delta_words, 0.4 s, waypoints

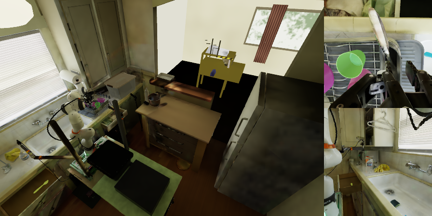R -1011 1318 1673, 14 99 9, -45 15 -88, 28. Camera 1755, 0 64 76, 100 0 0

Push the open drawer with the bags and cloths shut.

R right 22 down 104 near 109 tipnear 5 ccw 13 tipleft 5 close 1
